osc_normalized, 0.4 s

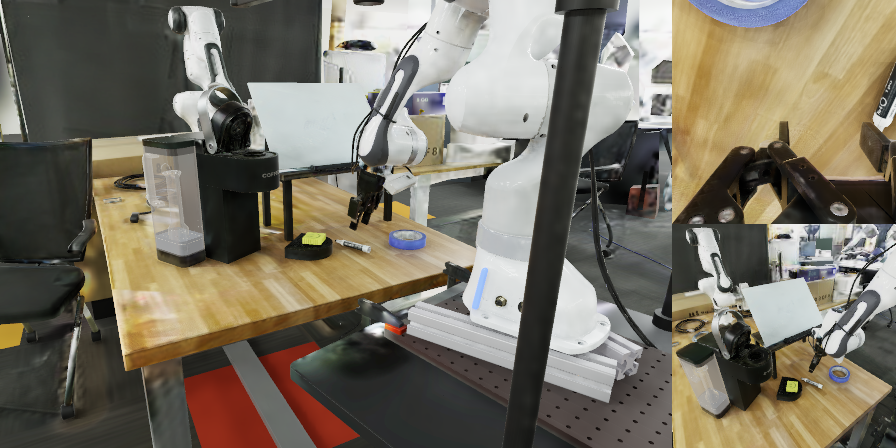R 561 -192 50, 25 7 -97, -26 97 0, 60. Camera -330 674 457, 72 -62 -31, -66 -75 0

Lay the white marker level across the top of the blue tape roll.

[-0.113, 0.164, 0.006, -0.043, 0.192, -0.078, -0.36]
